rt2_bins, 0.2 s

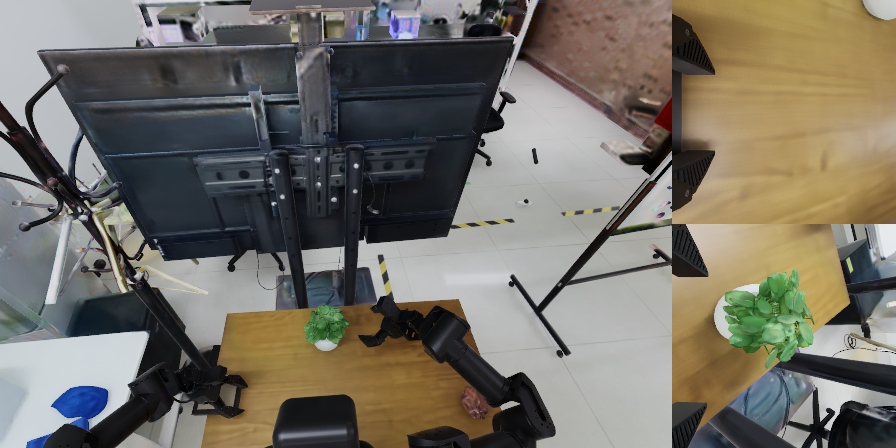R 469 -165 185, 38 60 -70, 87 -50 4, 108. L 301 275 16, -2 -59 -81, -100 3 0, 72. Camera -70 -36 1243, 70 -4 -71, -6 -100 0

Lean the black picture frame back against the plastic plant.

0 128 128 128 128 128 128 0 128 128 128 128 128 128 85
